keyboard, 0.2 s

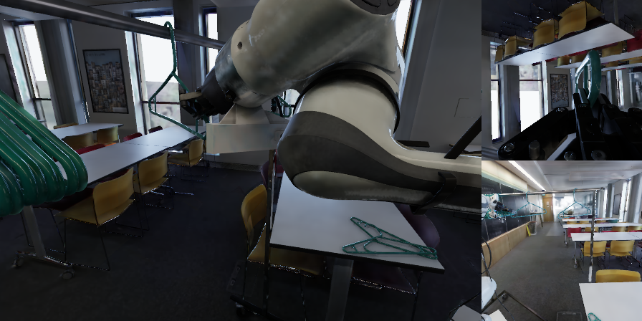R -76 55 469, -48 39 79, -86 -5 -50, 10. Camera 749, 0 30 95, 100 -1 0

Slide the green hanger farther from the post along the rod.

> x9
